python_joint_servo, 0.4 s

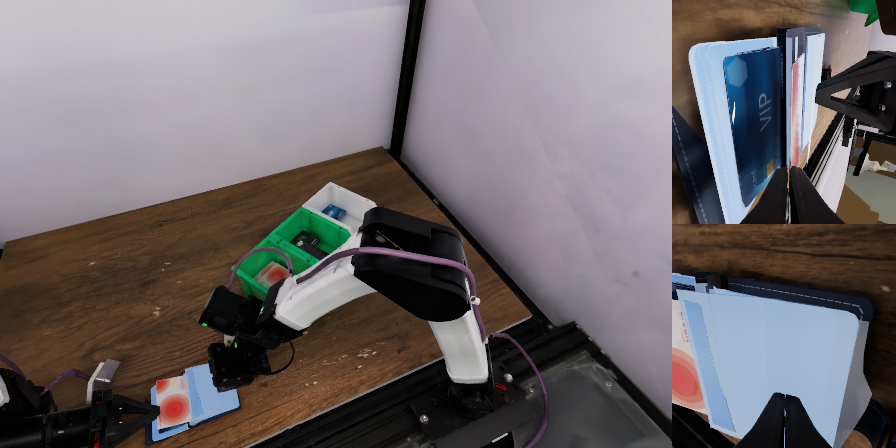R joints 57 113 62 -9 -19 62, 197 93 19, 0 57 -82, 0 -82 -57, 0. L joints 15 106 37 -51 60 34, 189 210 38, -1 -89 -46, 0 -46 89, 1. Camera -117 0 707, 64 -27 -72, -39 -92 0
right.servo_j([0.995, 1.965, 1.083, -0.161, -0.329, 1.074])
right.gripper.move(0.000)
left.servo_j([0.264, 1.842, 0.641, -0.888, 1.040, 0.585])
left.gripper.move(0.001)

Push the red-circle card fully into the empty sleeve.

left.servo_j([0.257, 1.837, 0.636, -0.868, 1.045, 0.566])
left.gripper.move(0.000)
